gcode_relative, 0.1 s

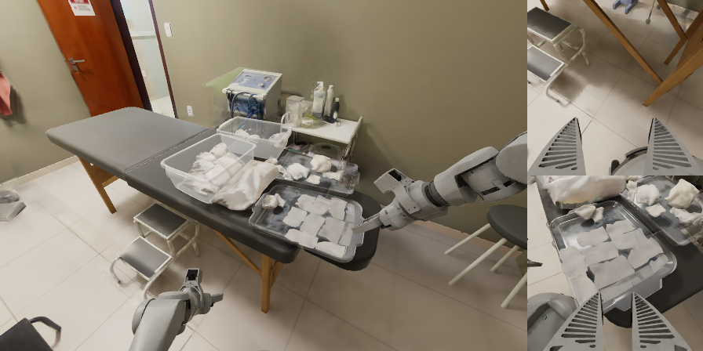R 491 -290 136, 39 26 -88, 56 -83 0, 49. L 428 233 -200, 48 1 -88, 2 -100 1, 119. Base. Camera 53 25 648, 81 -1 -59, 0 -100 2

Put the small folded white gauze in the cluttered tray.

T1 G91 G1 X0.0 Y0.0 Z0.0 A0.0 B0.0 C0.0 S49.4
M100 (base) 5.0 -0.5 0.4
